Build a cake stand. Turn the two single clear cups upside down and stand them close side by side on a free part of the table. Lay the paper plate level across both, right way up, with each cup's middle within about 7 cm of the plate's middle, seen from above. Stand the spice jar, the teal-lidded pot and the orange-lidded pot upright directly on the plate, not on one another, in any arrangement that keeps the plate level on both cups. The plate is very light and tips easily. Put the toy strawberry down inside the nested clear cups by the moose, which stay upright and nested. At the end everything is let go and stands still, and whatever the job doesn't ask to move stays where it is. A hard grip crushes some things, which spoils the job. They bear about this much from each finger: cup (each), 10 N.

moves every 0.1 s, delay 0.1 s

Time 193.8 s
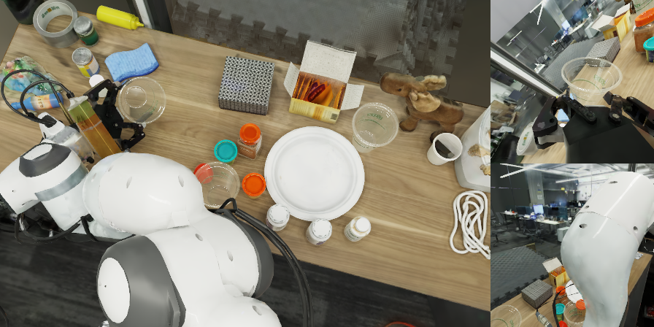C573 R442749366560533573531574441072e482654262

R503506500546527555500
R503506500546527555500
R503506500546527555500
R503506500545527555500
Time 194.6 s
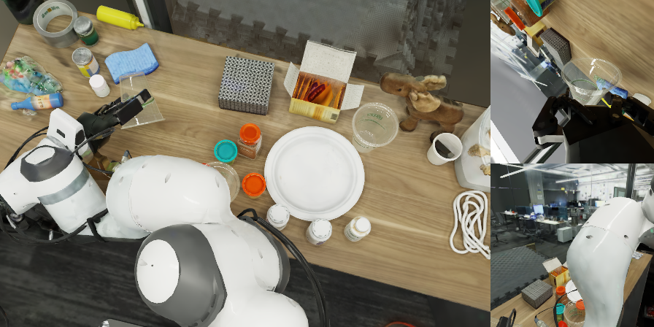C573 R442748367558534574425557534072e489663264

R506510498544528555500e506523501
R506510497531520538500e502517500
R506509498517513521500
R506507498508507508500
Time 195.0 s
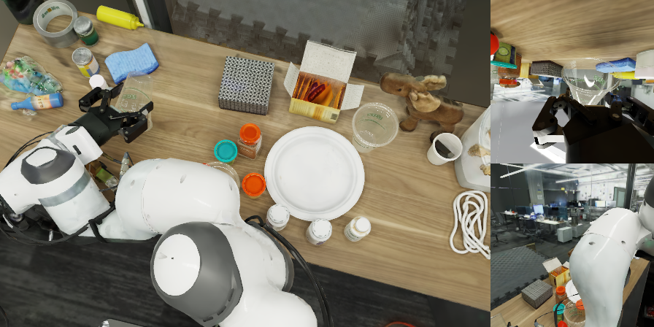C573 R442749366558534574421503561072e491666264

R506506499503505502500
R506506499501504500500
R506506498500503499500
R505507499
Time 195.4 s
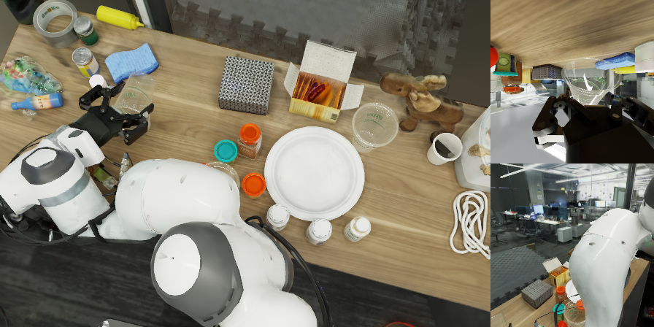C573 R442749366559533574422498563072e491667264

R503506500
R502504501
R501501502
R500499502
